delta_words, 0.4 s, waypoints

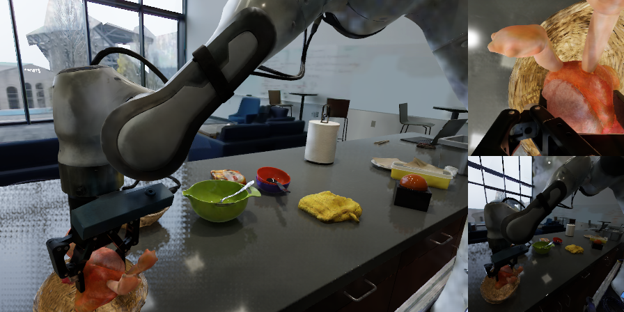R -211 345 412, -2 100 2, -65 1 -76, 67. Camera 439, 1 28 96, 100 -5 0

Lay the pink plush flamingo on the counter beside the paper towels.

R right 23 up 95 away 15 tipnear 2 ccw 1 tipright 1 close 40
